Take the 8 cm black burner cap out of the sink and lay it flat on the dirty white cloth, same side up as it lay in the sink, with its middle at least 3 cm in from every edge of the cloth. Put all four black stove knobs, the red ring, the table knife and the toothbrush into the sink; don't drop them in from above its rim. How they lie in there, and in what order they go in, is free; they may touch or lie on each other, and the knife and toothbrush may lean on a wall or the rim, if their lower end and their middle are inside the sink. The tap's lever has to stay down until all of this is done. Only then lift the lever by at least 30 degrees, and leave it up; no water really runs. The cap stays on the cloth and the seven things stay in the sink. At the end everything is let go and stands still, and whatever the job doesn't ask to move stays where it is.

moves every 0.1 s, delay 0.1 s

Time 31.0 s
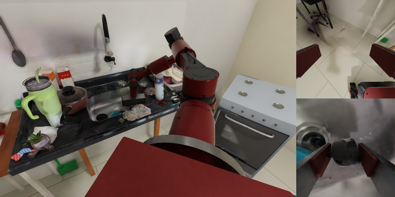C537 R476675454493594533598501520047e542555424 L358684180430565529537498593092e479656127 E431537

R500507500
R500506500
R500504500500500500514
R500501500500500500513
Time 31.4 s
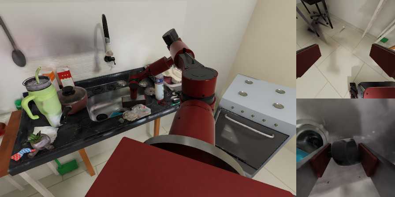C537 R476678454493594533598501520049e540556424 L358684180430565529537498593092e479656127 E431537

R500499500500500500507
hold
hold
hold
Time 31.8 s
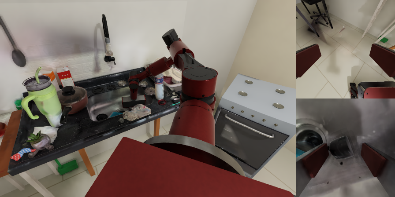C537 R476678454493594533598501520060e540556424 L358684180430565529537498593092e479656127 E431537

hold
R500491500
R500483500
R493475500500503500532
R486470500500505499532
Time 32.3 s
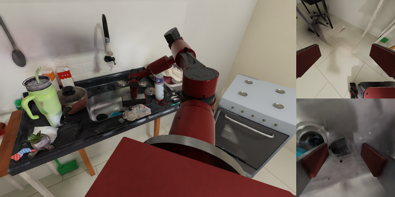C537 R477673454494594533598500519071e541554424 L358684180430565529537498593092e479656127 E431537

R477473499501508498509
R470478498501511497500
R476485498500509498500
R485491498500507499500
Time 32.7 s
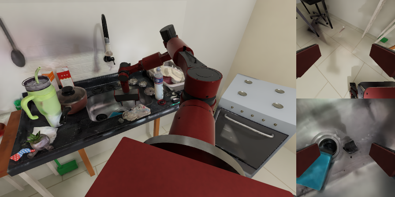C537 R467663453501594534600497506092e533552424 L358684179430565529537498593092e479656127 E431537

R493495499500504499500
R498498499
R500500500
hold
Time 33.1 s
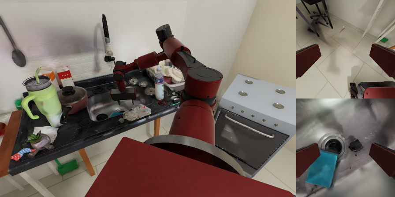C537 R464662453504594534600495501092e527553423 L358684180430565529537498593092e479656127 E431537

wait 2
R493498502500503501500e495501500
R473495505500512505500e481507498
R451494505499523510500e466515496
R438497499496531513500e454522492
R434504488491537513500e447528488
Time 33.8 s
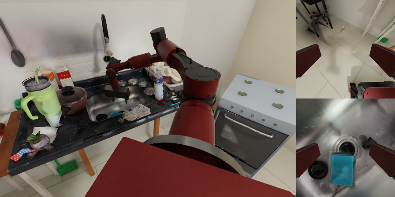C537 R449659455502595532596507474092e518557422 L358684180430565529537498593092e479656127 E431537

R437512476487540512500e446534483
R445520465484540509500e450536479
R460525461483536505500e457533478
R473523464486528503500e469526481
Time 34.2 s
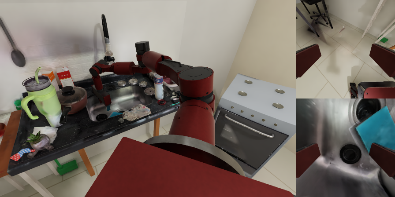C537 R424664445500599511562509422092e498570415 L358684180430565529537498593092e479656127 E431537

R485515475491516501500e483516488
R495506490496506500500e492507495
R499502498
hold
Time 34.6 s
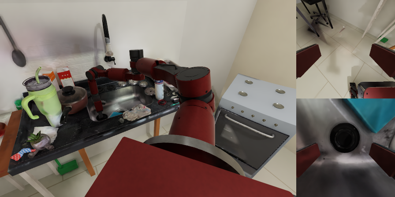C537 R418670436499600500544500410092e490577411 L358684180430565529537498593092e479656127 E431537

hold
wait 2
R501503500
R502507501
R502509501
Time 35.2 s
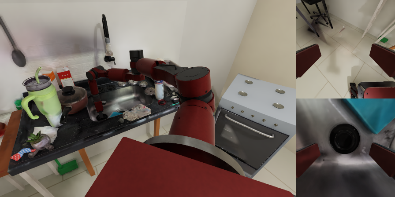C537 R418671436499600500544500410092e490577411 L358684180430565529537498593092e479656127 E431537

R502509500
R502508500
R502508501
R501508501
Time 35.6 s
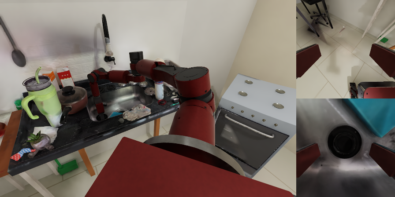C537 R420675437500600500544500410092e490579410 L358684180430565529537498593092e479656127 E431537

R500508500
R500506499
R500504499
R500503500
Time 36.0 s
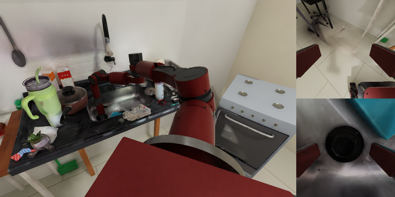C537 R420678437500600500544500410092e490581410 L358684180430565529537498593092e479656127 E431537

R499502500
hold
R500501500
hold
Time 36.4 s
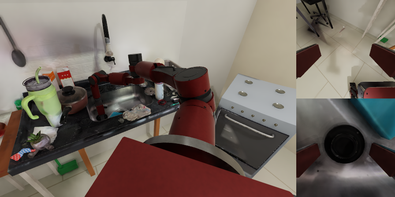C537 R419679437500600500544500410092e489581409 L358684180430565529537498593092e479656127 E431537

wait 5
R500500500
hold
R500501500500499500460
R500501500500499500460
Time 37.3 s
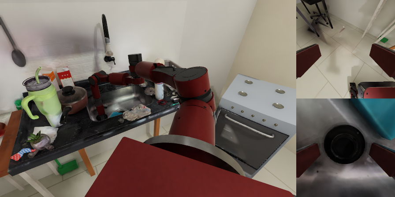C537 R419679437500600500544500410080e489581409 L358684180430565529537498593092e479656127 E431537

R500500500500500500460
R500500500500500500460
R500500500500500500465
R500499500500500500479
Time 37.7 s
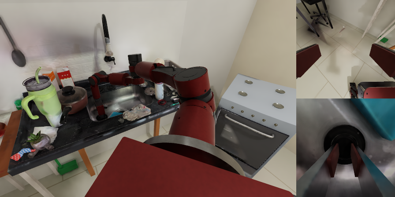C537 R419679437500600500544500410011e489582409 L358684180430565529537498593092e479656127 E431537

hold
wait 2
R501487500
R502474500
R514465499
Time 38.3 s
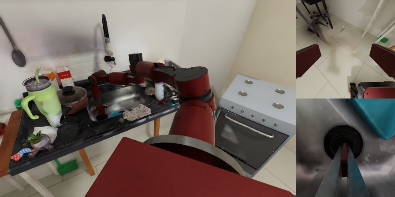C537 R420675436500600499545500411000e494579412 L358684180430565529537498593092e479656127 E431537

R526461496501499502500
R533460495502497503500
R538461495502498502500
R539462494502498503500
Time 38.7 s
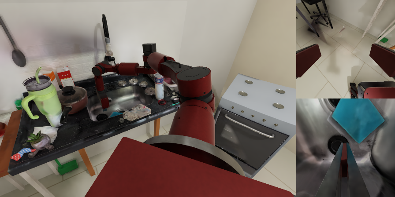C537 R431660434497600501547502412000e508571419 L358684180430565529537498593092e479656127 E431537

R538462494502497503500
R538461494502497503500
R538461493502497504500
R537462492502497505500
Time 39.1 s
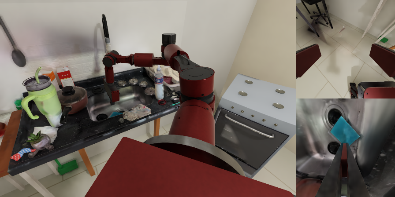C537 R447643430492600504550507414000e530561423 L358684180430565529537498593092e479656127 E431537

R537462491503496505500
R530464491503496506500
R523468491503496507500
R512483495502497503500
